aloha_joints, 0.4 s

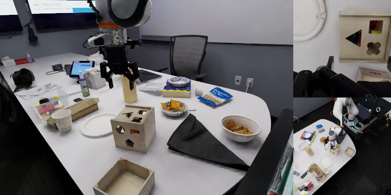R joints -10 27 34 -110 -19 132 -84, 584 225 250, 1 0 -100, -90 -44 0, 87. Camera 68 550 483, 68 -60 -42, -68 -73 -8
[-0.181, 0.477, 0.591, -1.915, -0.332, 2.304, -1.470, 1.00]

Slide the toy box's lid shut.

done
